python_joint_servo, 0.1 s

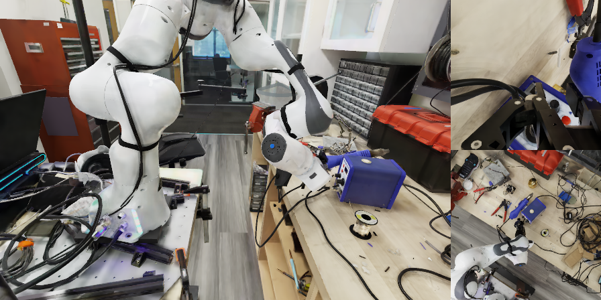R joints 69 40 -54 -138 150 124 -73, 578 160 62, 70 48 -53, 18 60 78, 32. Camera 209 -479 465, 2 90 -44, 100 -1 3
arm.servo_j([1.201, 0.705, -0.945, -2.413, 2.620, 2.168, -1.266])
arm.gripper.move(0.032)

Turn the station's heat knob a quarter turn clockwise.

arm.servo_j([1.354, 0.625, -1.023, -2.373, 2.448, 2.545, -1.245])
